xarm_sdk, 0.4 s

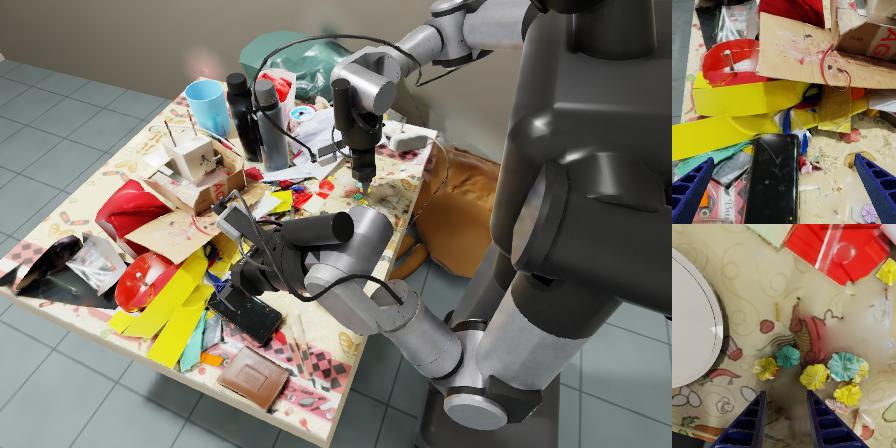R 327 -153 47, 0 0 -100, 42 -91 1, 31. L 439 219 179, 80 -12 -59, -15 -99 0, 103. Camera 144 491 746, 23 -57 -79, -93 -36 -1
right.set_servo_cartesian([326.6, -153.4, 47.1, 179.7, -0.1, 25.1])
right.set_gripper_position(256)
left.set_servo_cartesian([438.9, 219.2, 178.9, -179.9, -53.9, -8.6])
left.set_gripper_position(850)

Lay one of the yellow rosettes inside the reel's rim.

right.set_servo_cartesian([324.3, -217.5, 43.7, 179.9, -0.1, 25.0])
right.set_gripper_position(255)
left.set_gripper_position(845)
